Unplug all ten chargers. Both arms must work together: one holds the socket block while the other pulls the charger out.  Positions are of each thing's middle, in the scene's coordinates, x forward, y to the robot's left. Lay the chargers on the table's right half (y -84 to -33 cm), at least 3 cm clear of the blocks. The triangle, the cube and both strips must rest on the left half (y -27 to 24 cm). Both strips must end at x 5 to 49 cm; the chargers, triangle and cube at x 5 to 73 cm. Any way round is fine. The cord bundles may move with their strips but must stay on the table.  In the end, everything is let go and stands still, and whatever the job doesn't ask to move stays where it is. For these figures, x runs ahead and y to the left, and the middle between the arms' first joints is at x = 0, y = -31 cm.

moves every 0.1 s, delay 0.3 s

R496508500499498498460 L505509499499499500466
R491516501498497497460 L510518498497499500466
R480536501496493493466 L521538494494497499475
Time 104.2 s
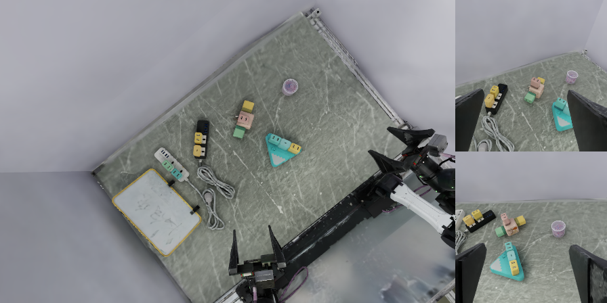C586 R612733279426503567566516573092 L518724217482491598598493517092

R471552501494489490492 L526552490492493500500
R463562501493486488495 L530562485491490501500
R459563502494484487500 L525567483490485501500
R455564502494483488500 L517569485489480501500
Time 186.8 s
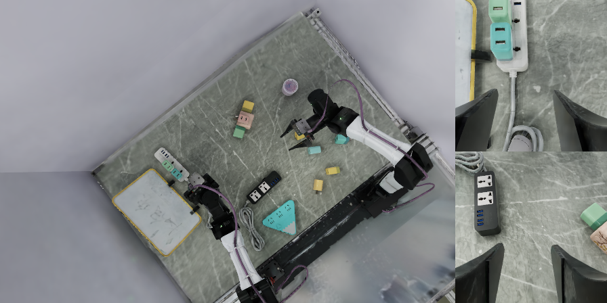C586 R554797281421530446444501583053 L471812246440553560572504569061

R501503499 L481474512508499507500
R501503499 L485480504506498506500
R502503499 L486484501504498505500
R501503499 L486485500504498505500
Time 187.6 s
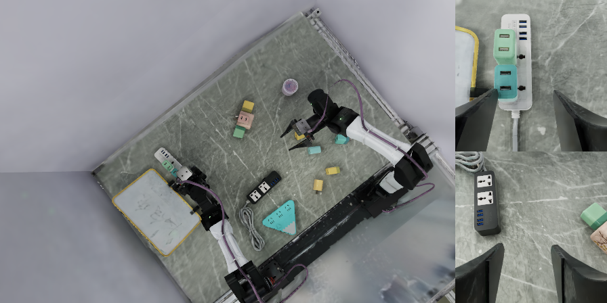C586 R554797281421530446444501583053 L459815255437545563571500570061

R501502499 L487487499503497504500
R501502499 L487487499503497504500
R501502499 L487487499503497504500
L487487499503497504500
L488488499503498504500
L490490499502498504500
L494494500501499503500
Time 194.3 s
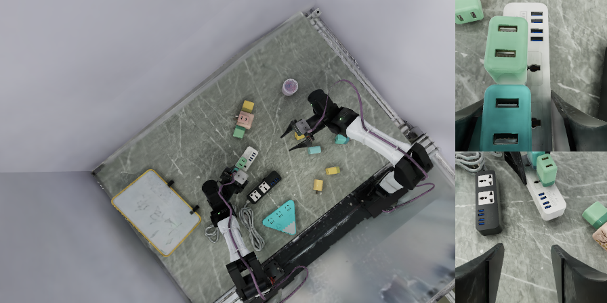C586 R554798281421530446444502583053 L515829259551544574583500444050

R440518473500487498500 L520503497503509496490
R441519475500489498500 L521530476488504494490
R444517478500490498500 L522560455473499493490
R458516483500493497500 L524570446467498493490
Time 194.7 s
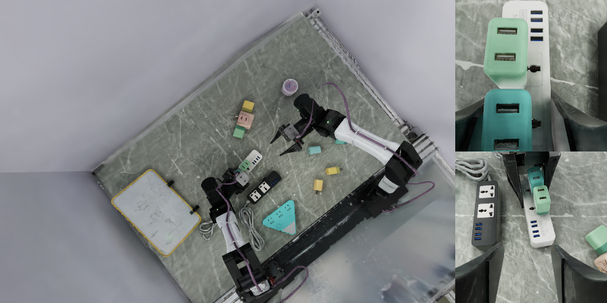C586 R545798276426529440437500578053 L518835257558543569577500436050

R468515487499495497500 L525578437462497493490
R484514492499497495500 L526586429458496494490
R492512496499499495500 L527594420452495494490
R496511498499500495500 L527594420453495494490
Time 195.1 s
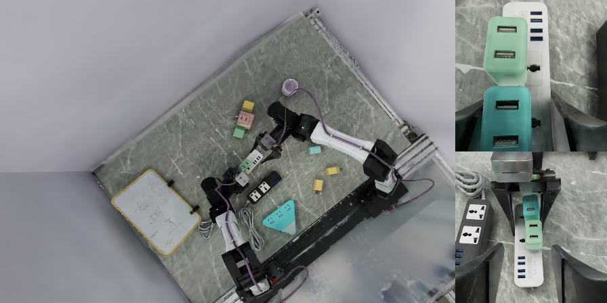C586 R527801268434529430427498568053 L518835258560540569576500435050

R497512497499500496500 L526590422454495494490
R497511498499500496500 L526587423454495495490
R497511498499500496500 L526587423454495495490
R497511498499500496500 L526587423454495495490
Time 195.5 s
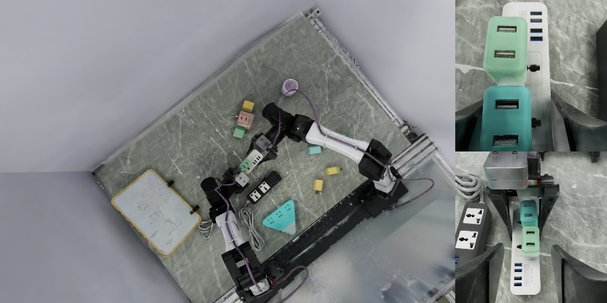C586 R525802267436529429426499567053 L518835258560540569576500435050

R496511498499500496500 L526587423454495495490
R496511498499500496500 L526587423454495495490
R497511498500500497500 L526587423454495495490
R498509497 L526587423454495495490
R498508497 L526587423454495495490
R498508497 L526587423454495495490
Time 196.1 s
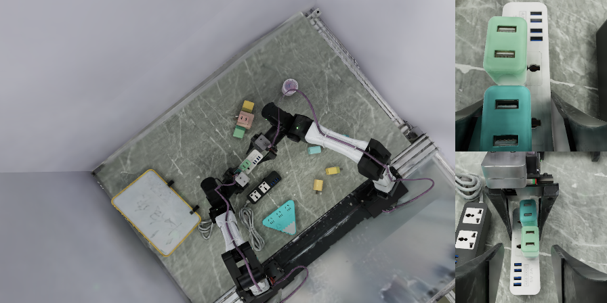C586 R524802267436529429426500567053 L518835258560540569576500435050

R498508497 L526587423454495495490
R498508497 L526587423454495495490
R498508498 L526587423454495495490
R498507499 L526587423454495495490
R499505500 L526587423454495495490
R499504500 L526587423454495495490
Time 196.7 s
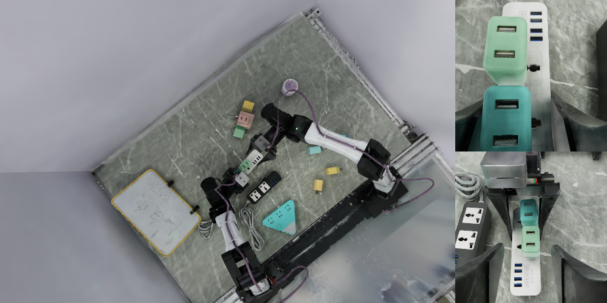C586 R524803266436530429426500567053 L518835258560540569576500435050

R499503500 L526587423454495495490
R499503500 L526587423454495495490
R499503500 L526587423454495495490
R499503500 L526587423454495495490
R499503500 L526587423454495495490
L526587423454495495490
L526587423454495495490
L526587423454495495490
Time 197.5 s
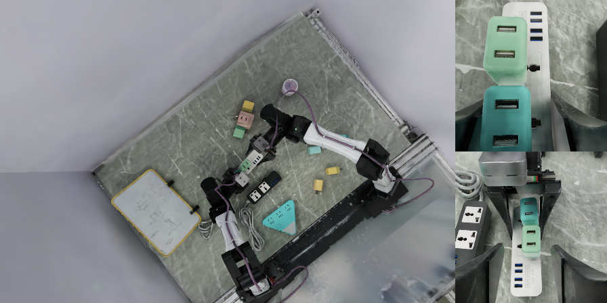C586 R524804266436530429426501567053 L518835258560540569576500435050

R499498500 L526587423454495495490
L526587423454495495490
L526587423454495495490
L526587423454495495490
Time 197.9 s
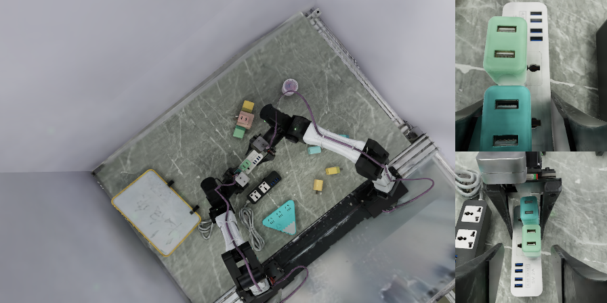C586 R524805266437531429426501567053 L518835258560540569576500435050

L526587423454495495490
R498504499 L526587423454495495490
R496507497499499500500 L526587423454495495490
R491516493500498500500 L526587423454495495490
R486524490500497500500 L526587423454495495490
R484531488500497501500 L526587423454495495490
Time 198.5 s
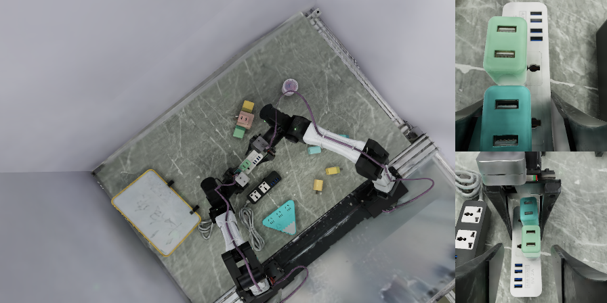C586 R524805266437531429426502567053 L518835258560540569576500435050

R484534489501498502500 L526587423454495495490
R486533493501499503500 L526587423454495495490
R489532496502500504500 L526587423454495495490
R493528498501500503500 L526587423454495495490
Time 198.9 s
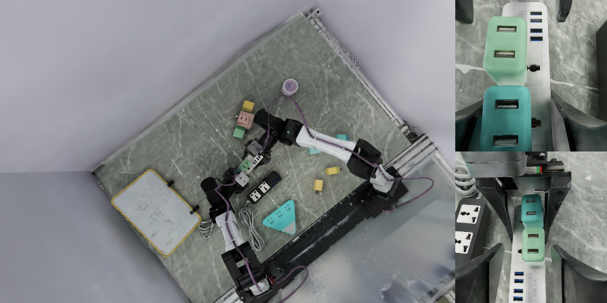C586 R521813262440531426424505564053 L518835258560540569576500435050

R496524498 L526587423454495495490
R497514499501501502460 L526587423454495495490
R499507500501501503460 L526587423454495495490
R500503500501501502472 L526587423454495495490
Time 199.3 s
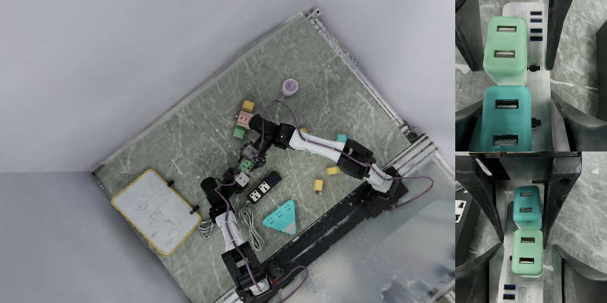C586 R518822260441531426423504564053 L518835258560540569576500435050

R501503499500500501487 L525587423454495495490
R501503499500500501487 L525587423454495495490
R501503499500500501487 L526587423454495495490
R501503499 L526587423454495495490
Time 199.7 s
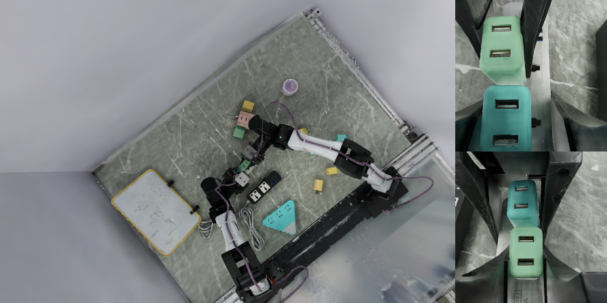C586 R517824260440531426423503564027 L518835258560540569576500434050

R501503499 L526587423454495495490
R501503499 L526587423454495495490
R501503499 L526587423454495495490
R496467503502498511490 L526587423454495495490
R490431506504496521490 L526587423454495495490
R489419507504495525490 L525587423454495495490
R488408509505494529490 L525587423454495495490
R488398508506493532490 L526587423454495495490
R488387508507492535490 L526587423454495495490
R488377508508490539490 L526587423454495495490
R489368509509489542490 L525587423454495495490
R499384515508491537490 L526587423454495495490
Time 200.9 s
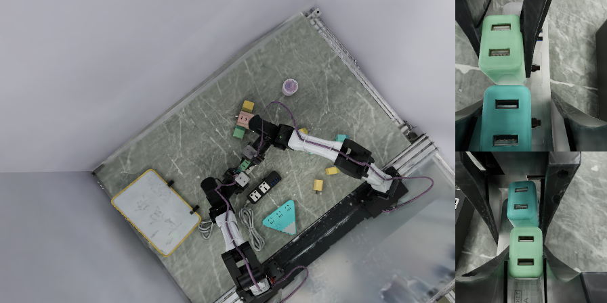C586 R517824260440531426423503564027 L518835258560540569576500434050

R514427519505493524490 L526587423454495495490
R517466517502495513490 L526587423454495495490
R513484514501497507490 L526587423454495495490
R509486506501497505490 L526587423454495495490
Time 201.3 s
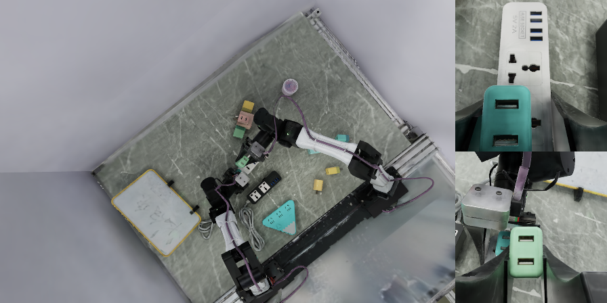C586 R513796263437517424422477559027 L518835258560540569576500434050

R506486500501497505490 L525587423454495495490
R506485501501497505490 L526587423454495495490
R505485501501498505490 L526587423454495495490
R505485501501498505490 L526587423454495495490
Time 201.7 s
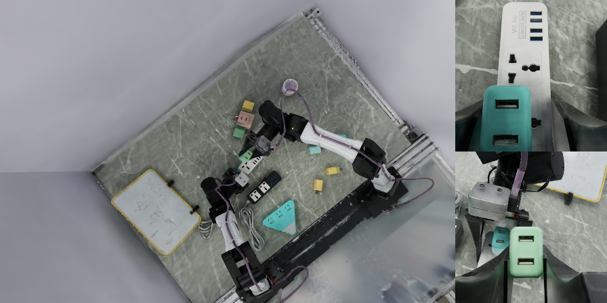C586 R515793267437515424423473558027 L518835258560540569576500434050

R505485500501498505490 L525587423454495495490
R505485500501498505490 L526587423454495495490
R505485500501498505490 L526587423454495495490
R505485501501498505490 L526587423454495495490
R505485501501498505490 L526587423454495495490
R504485500501498505490 L526587423454495495490
R504485500501498504490 L526587423454495495490
R504486500501498504490 L526587423454495495490
R504486500501498504490 L526587423454495495490
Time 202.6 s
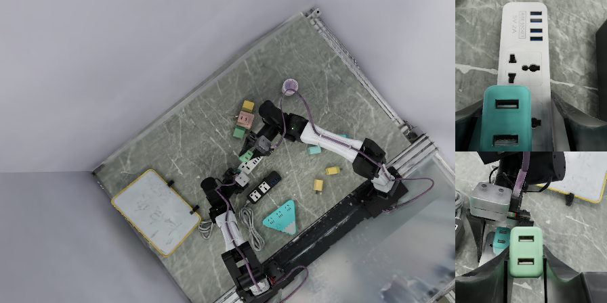C586 R516793267438514423423473558027 L518835258560540569576500434050

R504486500501498504490 L526587423454495495490
R504486500501498504490 L526587423454495495490
R504486500501498504490 L526587423454495495490
R504486500501498504490 L526587423454495495490
R504486500501498504490 L526587423454495495490
R504486500501499504490 L525587423454495495490
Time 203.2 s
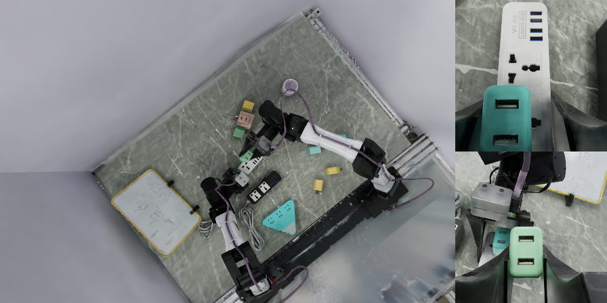C586 R516793267438514423423473557027 L518835258560540569576500434050

R504486500501499503490 L526587423454495495490
R504486500501499503490 L526587423454495495490
R504486501501499503490 L526587423454495495490
R512489504502501500490 L526587423454495495490
R520492508504503496490 L526587423454495495490
R541498517509508486490 L526587423454495495490
R558502528514513478490 L525587423454495495490
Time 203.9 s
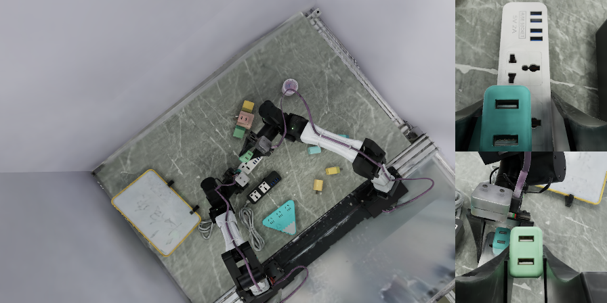C586 R516793267438514423423472557027 L518835258560540569576500434050

R575505537518518471490 L526587423454495495490
R586509540521519466490 L526587423454495495490
R593518538521520462490 L526587423454495495490
R597528536520520458490 L526587423454495495490
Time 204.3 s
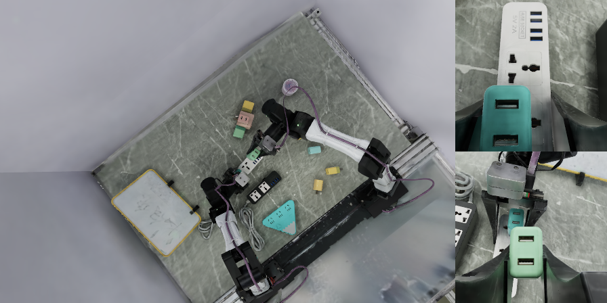C586 R525796271436527428423480561027 L518835258560540569576500434050

R598534535519520455490 L526587423454495495490
R599534537519520455490 L526587423454495495490
R600531538520520455490 L526587423454495495490
R602528539520521456490 L526587423454495495490
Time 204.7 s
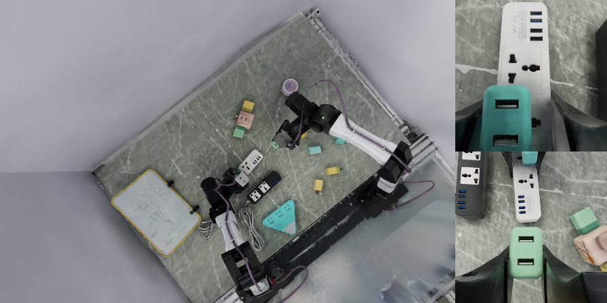C586 R548799282438560450432491573027 L518835258560540569576500434050

R601524539520522456490 L526587423454495495490
R600523539520522457490 L525587423454495495490
R589524534518520461490 L525587423454495495490
R578525528515517466490 L526587423454495495490
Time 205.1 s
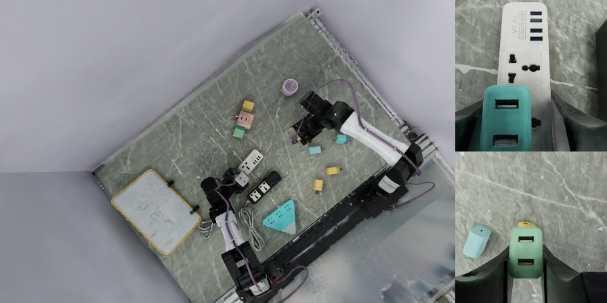C586 R573809293460588473446501584027 L518835258560540569576500434050

R556528519511512476490 L526587423454495495490
R537531514509508485490 L526587423454495495490
R521534510506505492490 L526587423454495495490
R512536509505503495490 L525587423454495495490
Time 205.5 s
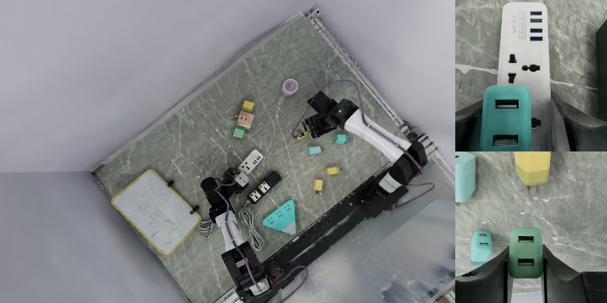C586 R595818302490599492461504592027 L518835258560540569576500434050

R507530509504503497490 L525587423454495495490
R507526508503503497490 L526587423454495495490
R507516506502502498490 L526587423454495495490
R508509505502502498490 L526587423454495495490
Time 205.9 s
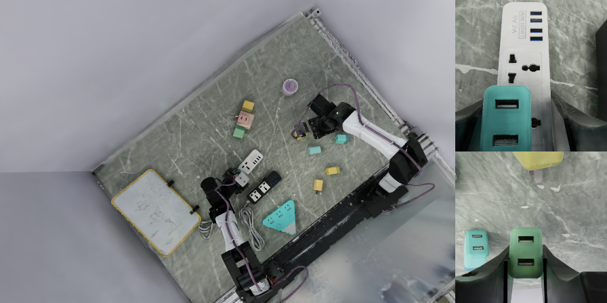C586 R600827303498600496465503594027 L518835258560540569576500434050

R509505503501502497522 L526587423454495495490
R510504502500502496522 L526587423454495495490
R511504502500502496519 L525587423454495495490
R511504501500502496500 L526587423454495495490
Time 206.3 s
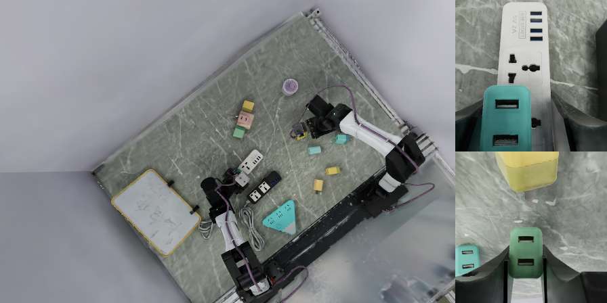C586 R600831304497600498465501594028 L518835258560540569576500434050

R511504502500502496500 L526587423454495495490
R511504501500502496500 L526587423454495495490
R511504501500502496500 L526587423454495495490
R511504501500502496500 L525587423454495495490
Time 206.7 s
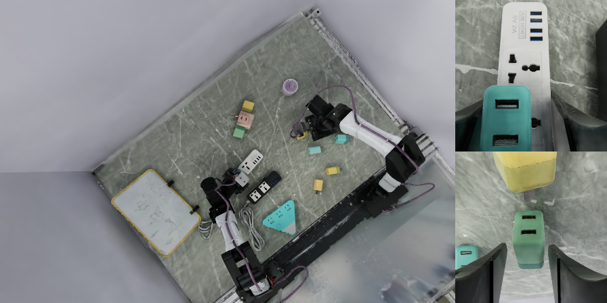C586 R600831304497600498465501594047 L518835258560540569576500434050

R511504501500502496500 L526587423454495495490
R511497501500502496500 L526587423454495495490
R511490501500502496500 L526587423454495495490
R507473500499501497500 L526587423454495495490
R503457498499500499500 L526587423454495495490
R488448494495498506521 L526587423454495495490
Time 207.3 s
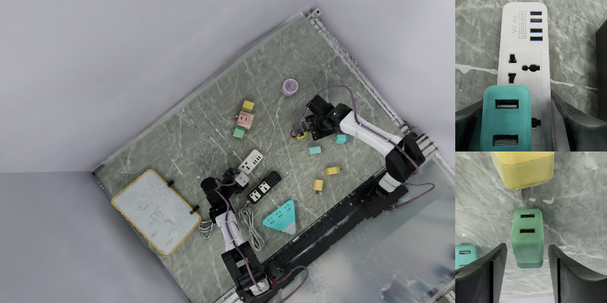C586 R600831305497600499466500594047 L518835258560540569576500434050

R477448487492495511521 L526587423454495495490
R458460474484491521515 L526587423454495495490
R441472463478486528500 L526587423454495495490
R428482455473483534500 L525587423454495495490
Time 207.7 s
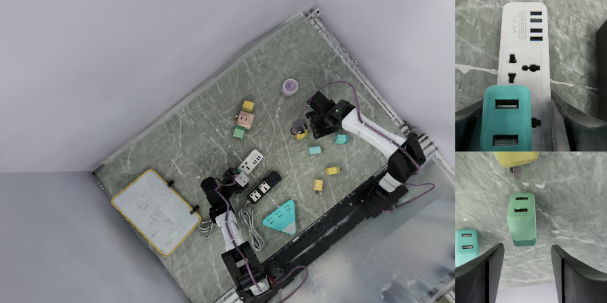C586 R599823306496600498466500594060 L518835258560540569576500434050

R418487452471480538500 L526587423454495495490
R413491451470479540500 L526587423454495495490
R411491452470479542500 L526587423454495495490
R407486455471479544500 L526587423454495495490
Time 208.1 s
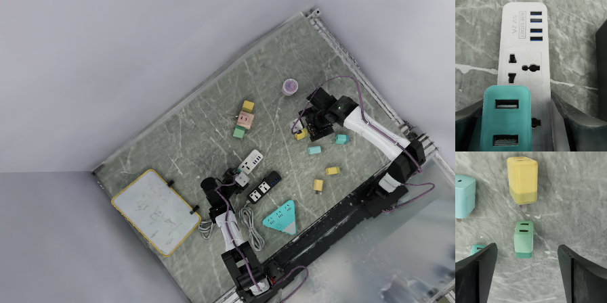C586 R584815300473595482458506591068 L518835258560540569576500434050

R404481456472480547500 L526587423454495495490
R407479456473481546500 L525587423454495495490
R412478455474482545500 L526587423454495495490
R423480456479485537500 L526587423454495495490
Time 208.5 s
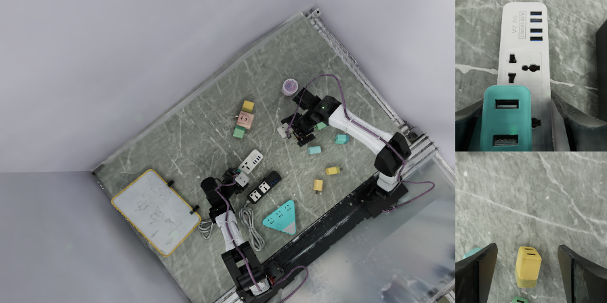C586 R562818289452573452441514580068 L518835258560540569576500434050

R433482457484489531500 L526587423454495495490
R451482464489493522500 L525587423454495495490
R465484471492495515500 L526587423454495495490
R479486483494496510500 L526587423454495495490
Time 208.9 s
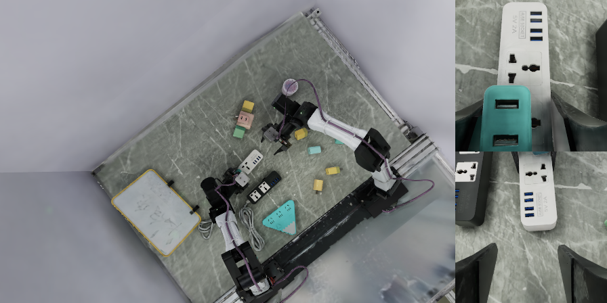C586 R541819279441545433428509569068 L518835258560540569576500434050

R488487491495497507500 L526587423454495495490
R494490492496497505500 L526587423454495495490
R497492492496497504500 L526587423454495495490
R498493492496497504500 L526587423454495495490
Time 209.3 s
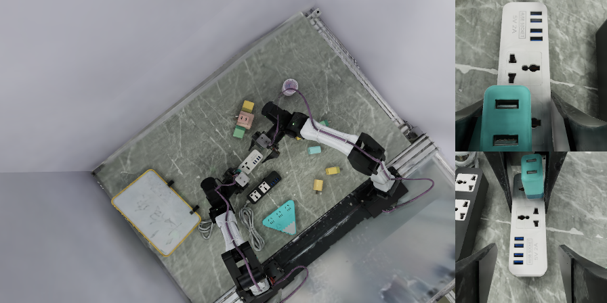C586 R529818270438533428425503566068 L518835258560540569576500434050

R499494491496496503500 L526587423454495495490
R499494491496496503500 L525587423454495495490
R500494491496496503500 L526587423454495495490
R500493491496496503500 L526587423454495495490
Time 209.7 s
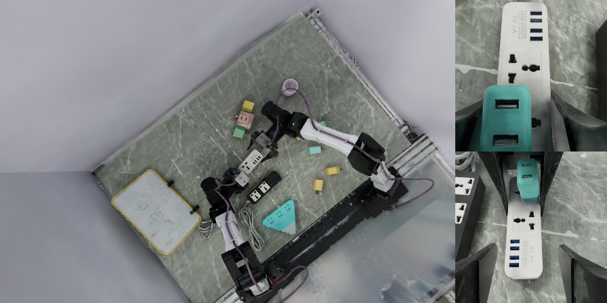C586 R528817271437532429425501566068 L518835258560540569576500434050

R500493490496496503500 L526587423454495495490
R500494491496496503500 L526587423454495495490
R500494491496496503500 L526587423454495495490
R500494491496496503500 L526587423454495495490
R500494491496496503500 L526587423454495495490
R500494491496496503500 L526587423454495495490
R499494492497497503500 L526587423454495495490
R499496493498498502500 L526587423454495495490
R499498495 L525587423454495495490
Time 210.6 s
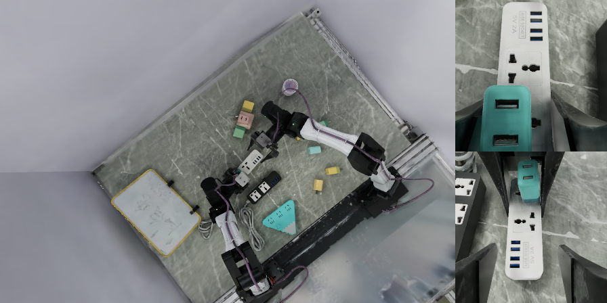C586 R528817271437531428425502566068 L518835258560540569576500434050

R500500496 L526587423454495495490
R500500497 L526587423454495495490
R500500497 L526587423454495495490
R500500497 L526587423454495495490
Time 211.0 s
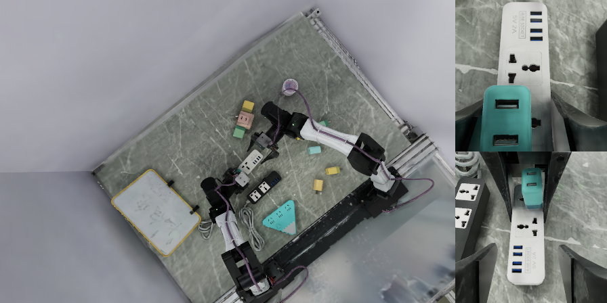C586 R528816269438528426424501565068 L518835258560540569576500434050

R500500497 L525587423454495495490
R500500497 L526587423454495495490
R500500497 L526587423454495495490
R498505495 L526587423454495495490
R496510493 L525587423454495495490
R492522488 L526587423454495495490
R488532486 L526587423454495495490
R487541486500501500500 L526587423454495495490
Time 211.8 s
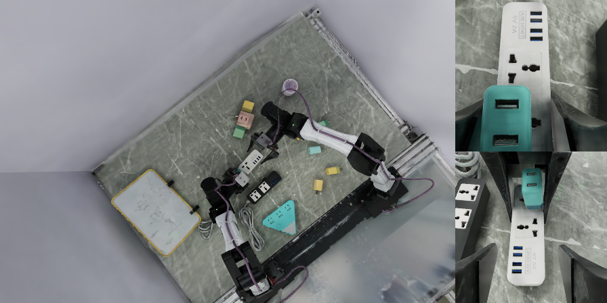C586 R527816269438527426424501564068 L518835258560540569576500434050

R486544489 L526587423454495495490
R488535495502503501500 L519564442466496496490
R488524500503503502500 L513541462477498498490
R491513503503504501468 L507520480488499499490
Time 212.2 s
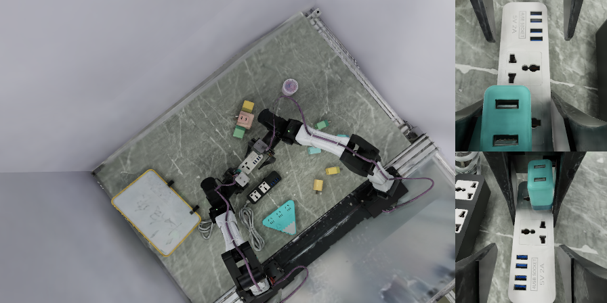C586 R526825263440526424422504563068 L518835258560540569576500434050

R493511503503503499468 L502502497497500499490
R496508503503503499476 L502503497497500499490
R499507501501502497486 L503505496496499499490
R499507501501502497486 L504506496496500499519
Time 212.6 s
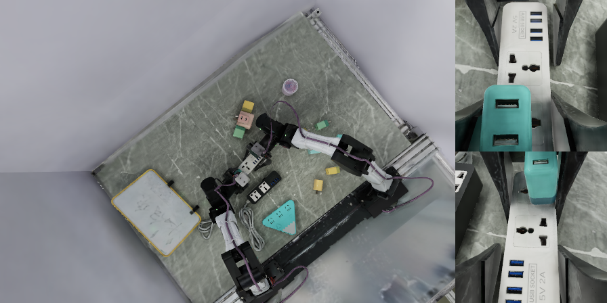C586 R523831262439525425422501563055 L518835258560540569575500434050

R499507501501502497486 L504506496496500499519
R499507501501502497490 L504506496496500499517
R499507501501502497490 L506506494495500498500
R499507501501502497490 L506506494495500498500
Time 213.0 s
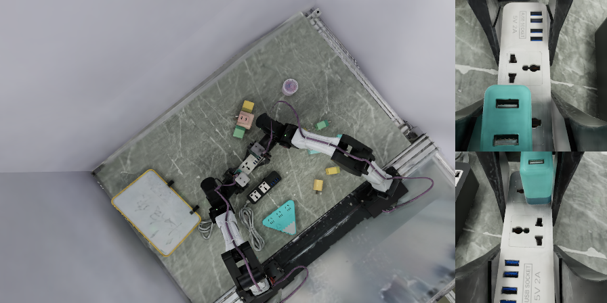C586 R523831262439525425423500563050 L518835258560539569575500434050

R499507501501502497490 L506506494495500498500
R499507501501502497490 L506506494495500498500
R517544498500506483490 L506506494495500498500
R535581495498510468490 L505506494495500498500
R543592493498510464490 L503502493495500498500
R550603492498511459490 L500498493496499498500
R557612491498512455490 L498487492497499497500
